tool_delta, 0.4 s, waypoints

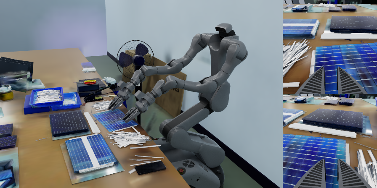R -221 784 1842, -62 59 -52, -64 1 76, 30. L -103 782 1643, -74 59 -34, -41 0 91, 30. Base. Camera 820, 0 34 94, 100 0 0

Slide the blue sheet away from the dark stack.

R489499511501500500501 L486499511500500500501 B500500500
